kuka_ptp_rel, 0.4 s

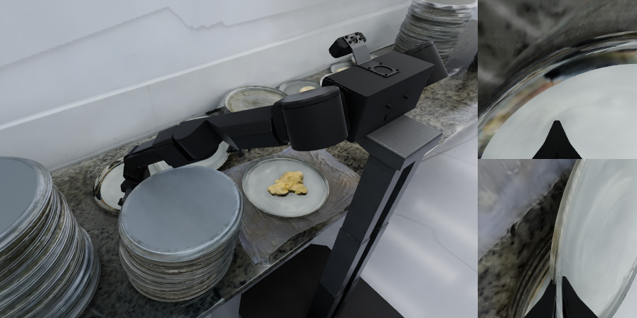R joints -44 5 69 -66 42 43 8, 496 84 76, 44 47 -76, 51 57 64, 5. L joints 61 -21 117 14 -12 49 -2, 507 500 27, 15 12 -98, 79 59 19, 0. Camera -329 640 892, 61 -45 -66, -59 -80 0

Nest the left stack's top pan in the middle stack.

R: PTP_REL {A1 2.25, A2 3.58, A3 -6.96, A4 0.71, A5 -3.07, A6 -0.86, A7 7.35}
R: GRIP(0.0)
L: PTP_REL {A1 0.19, A2 -0.26, A3 0.15, A4 -0.35, A5 -0.15, A6 0.24, A7 0.31}
